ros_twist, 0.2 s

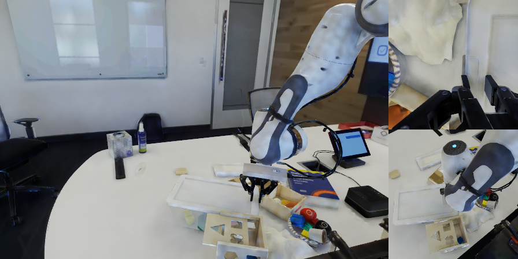R 479 165 133, 0 -1 -100, 53 85 -1, 26. Camera -141 615 676, 89 -29 -36, -30 -95 3

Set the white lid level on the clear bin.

twist: {linear: {x: 0.000, y: 0.000, z: 0.000}, angular: {x: 0.00, y: 0.00, z: 0.00}}
gripper: {position: 0.000}
